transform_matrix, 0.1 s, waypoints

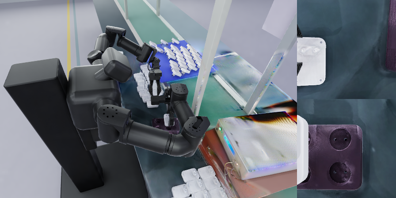R 354 -8 95, 0 0 -100, 24 97 0, 82. L 343 262 81, -6 -34 -94, -99 17 0, 33. Camera 22 -679 1002, 20 69 -70, 96 -28 0
right matrix: -0.971 0.240 -0.005 0.354 0.240 0.971 0.003 -0.008 0.006 0.002 -1.000 0.095; gripper: 0.082
left matrix: -0.158 -0.986 -0.057 0.343 -0.924 0.168 -0.344 0.262 0.349 -0.002 -0.937 0.081; gripper: 0.033

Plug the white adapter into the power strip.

right matrix: -0.971 0.241 -0.005 0.355 0.241 0.971 0.005 -0.008 0.006 0.003 -1.000 0.089; gripper: 0.070
left matrix: -0.148 -0.987 -0.056 0.340 -0.925 0.158 -0.345 0.253 0.349 0.001 -0.937 0.076; gripper: 0.032
